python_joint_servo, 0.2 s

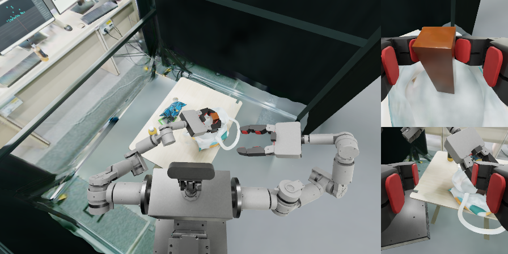R joints 157 -25 74 99 130 -94 151, 314 -267 367, 18 85 -49, 98 -21 0, 106. L joints -122 -101 150 -94 -13 60 -10, 569 -163 162, 45 -73 -51, -88 -47 -9, 25. Camera -132 -13 1346, 47 3 -88, 4 -100 -1
right.servo_j([2.735, -0.439, 1.283, 1.726, 2.268, -1.644, 2.635])
right.gripper.move(0.106)
left.servo_j([-2.133, -1.762, 2.622, -1.647, -0.235, 1.039, -0.167])
left.gripper.move(0.025)

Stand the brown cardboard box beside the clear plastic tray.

left.servo_j([-2.147, -1.771, 2.621, -1.665, -0.225, 1.066, -0.186])
left.gripper.move(0.016)
